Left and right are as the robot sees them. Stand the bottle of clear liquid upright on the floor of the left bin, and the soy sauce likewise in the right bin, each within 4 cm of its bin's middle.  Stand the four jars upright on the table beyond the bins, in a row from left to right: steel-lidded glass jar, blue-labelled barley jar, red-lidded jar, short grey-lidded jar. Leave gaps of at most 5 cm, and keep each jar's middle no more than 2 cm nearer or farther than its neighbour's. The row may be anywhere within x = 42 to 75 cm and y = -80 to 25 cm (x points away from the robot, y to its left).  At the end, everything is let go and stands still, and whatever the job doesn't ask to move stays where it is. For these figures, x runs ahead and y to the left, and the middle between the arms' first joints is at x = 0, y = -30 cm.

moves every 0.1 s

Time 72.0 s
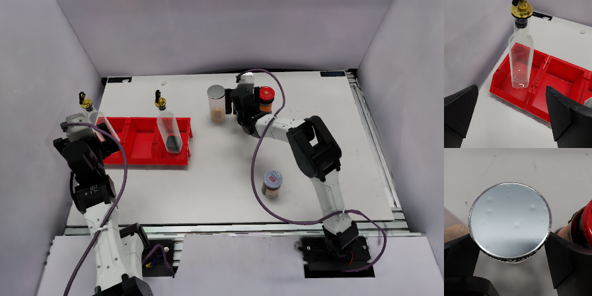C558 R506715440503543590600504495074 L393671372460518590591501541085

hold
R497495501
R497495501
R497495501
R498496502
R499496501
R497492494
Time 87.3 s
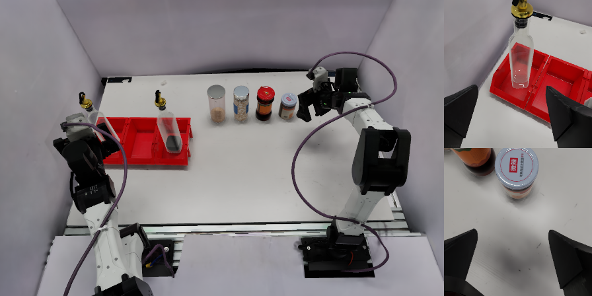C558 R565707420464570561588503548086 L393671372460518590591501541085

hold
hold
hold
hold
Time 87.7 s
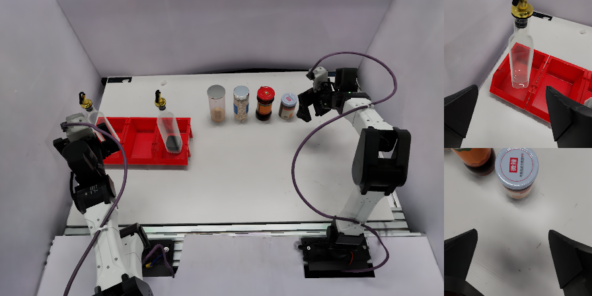C558 R565707420464570561588503548086 L393671372460518590591501541085

hold
hold
hold
hold
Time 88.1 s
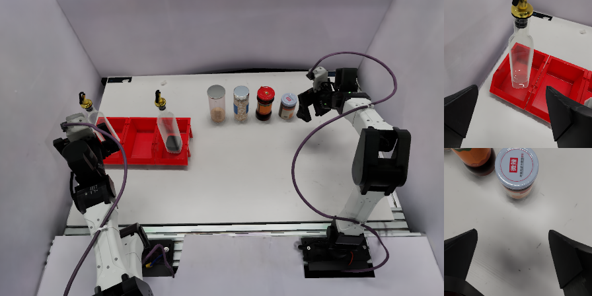C558 R565707420464570561588503548086 L393671372460518590591501541085

hold
hold
hold
hold
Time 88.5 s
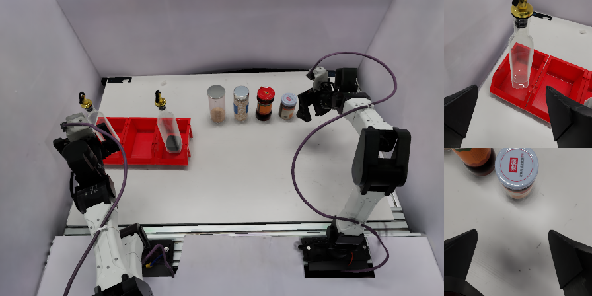C558 R565707420464570561588503548086 L393671372460518590591501541085

done
